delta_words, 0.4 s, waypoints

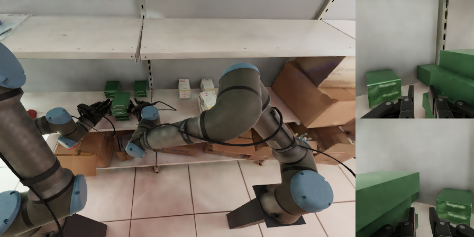R -237 666 666, -54 3 84, 84 2 54, 25. L -371 665 658, 40 3 92, 92 -2 -40, 25. Camera 748, 3 77 63, 100 -4 0

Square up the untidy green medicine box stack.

R right 28 up 6 away 4 tipaway 0 open 1 L left 11 up 3 near 1 open 1
